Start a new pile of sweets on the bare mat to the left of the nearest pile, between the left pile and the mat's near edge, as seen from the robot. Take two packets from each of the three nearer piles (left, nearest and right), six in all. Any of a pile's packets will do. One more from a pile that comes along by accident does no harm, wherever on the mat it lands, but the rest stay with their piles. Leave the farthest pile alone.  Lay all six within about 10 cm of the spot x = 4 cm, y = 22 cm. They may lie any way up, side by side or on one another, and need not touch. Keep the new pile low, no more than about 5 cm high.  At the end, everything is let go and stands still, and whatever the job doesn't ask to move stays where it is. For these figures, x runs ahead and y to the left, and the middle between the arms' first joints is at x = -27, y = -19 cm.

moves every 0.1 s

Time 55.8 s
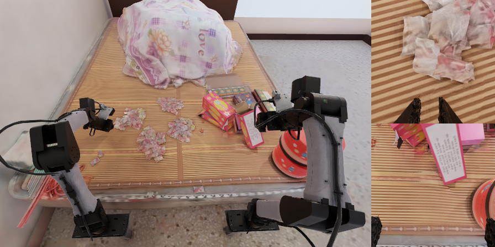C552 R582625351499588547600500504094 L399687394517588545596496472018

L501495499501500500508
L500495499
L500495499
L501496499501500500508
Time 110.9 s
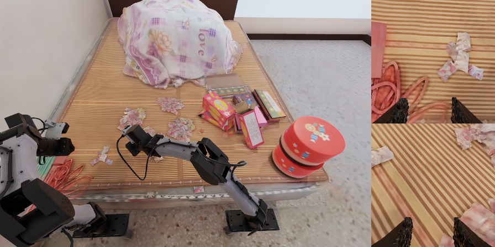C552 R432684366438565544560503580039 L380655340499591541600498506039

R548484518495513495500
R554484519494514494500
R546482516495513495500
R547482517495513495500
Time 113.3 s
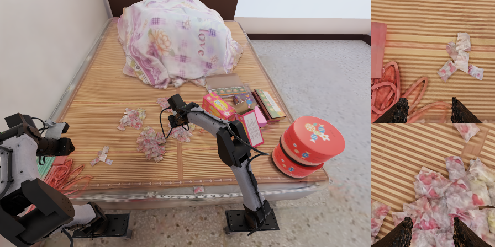C552 R489683399476586545592505539039 L380655340499591541600498506039

R521493497494506498500
R519493496495505498500
R519497495494505498500
R520501494493505498500
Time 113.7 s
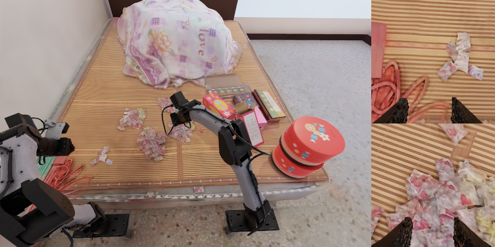C552 R491681401477586545593505536039 L380655340499591541600498506039

R517501494494505498500
R514501493495504498500
R511502491495504498500
R510502491495503498500
R510502491495503498500
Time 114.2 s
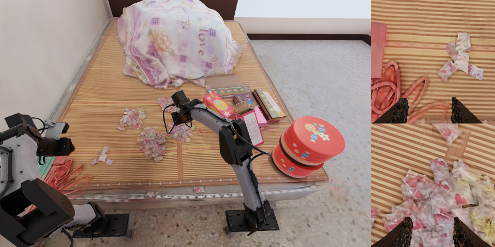C552 R493681401478586545593506535039 L380655340499591541600498506039

R510502490495503498500
R509501492495503498500
R508499494497502499500
R505498497
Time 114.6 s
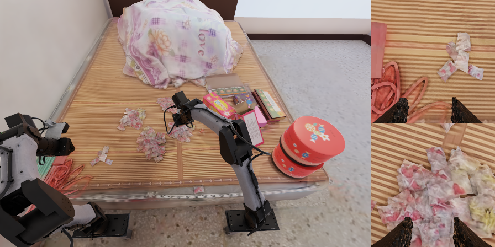C552 R495682399480589541594506533039 L380655340499591541600498506039

R503496499
R501496499
R500495499
R500496499
R500496499
R500496499
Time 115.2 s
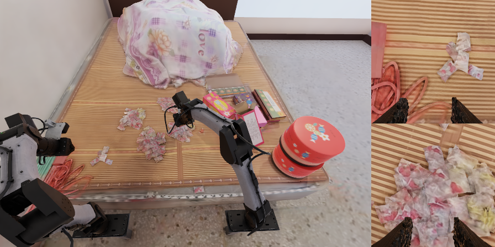C552 R495683399481589541595506532039 L380655340499591541600498506039

R500495499
R499495500
R499495501
R499496501
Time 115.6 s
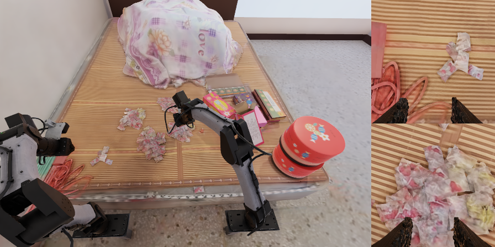C552 R495682399481589541595506532039 L380655340499591541600498506039

hold
hold
hold
R500507503498505498500
R501514505495509496500
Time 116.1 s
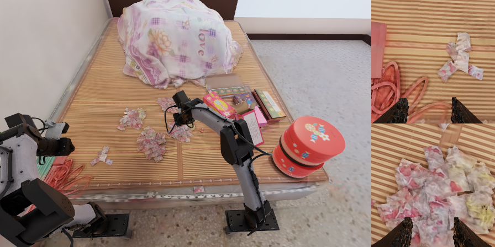C552 R495680399481589542595506531039 L380655340499591541600498506039

R501523505494511495500
R503539504492510493500
R508553497489508490500
R509553495489505490500
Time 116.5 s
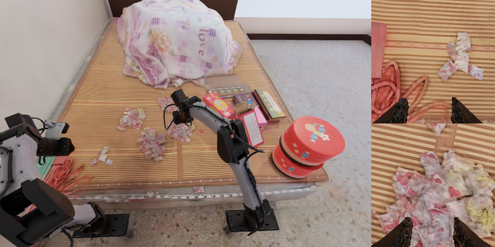C552 R495683401484590540597506523039 L380655340499591541600498506039

R507539496492504492500
R505527498495503494500
R503521500497502495500
R503522500497502495500
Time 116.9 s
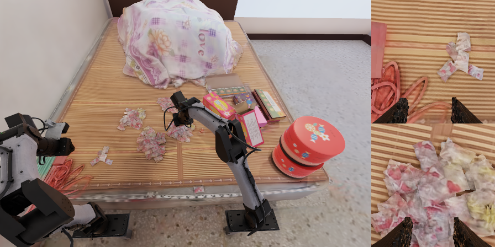C552 R496686400486592537597505522039 L380655340499591541600498506039

R503523500497502495500
R503523500497502495500
R503522499497501495500
R503517498497501496500
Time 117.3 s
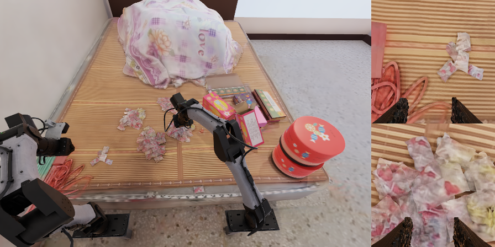C552 R497691400490593536598502520039 L380655340499591541600498506039

R502513497498500497500
R500509498
R499508498499499499500
R499511498
